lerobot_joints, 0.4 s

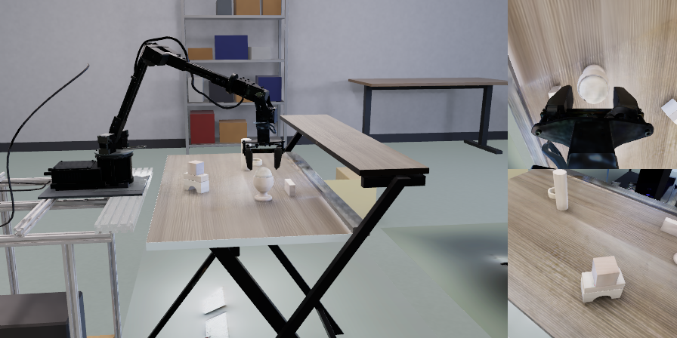R joints -24 27 -8 1 69 -106, 366 -154 90, 2 0 -100, -99 14 -2, 55. Camera 189 -1316 362, 13 96 -24, 99 -13 0
{"j1.pos": -23.7, "j2.pos": 27.1, "j3.pos": -7.6, "j4.pos": 1.4, "j5.pos": 69.3, "j6.pos": -106.2, "grip.pos": 98}

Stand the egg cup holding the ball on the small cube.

{"j1.pos": -23.5, "j2.pos": 29.4, "j3.pos": -4.4, "j4.pos": 1.3, "j5.pos": 63.9, "j6.pos": -106.1, "grip.pos": 100}
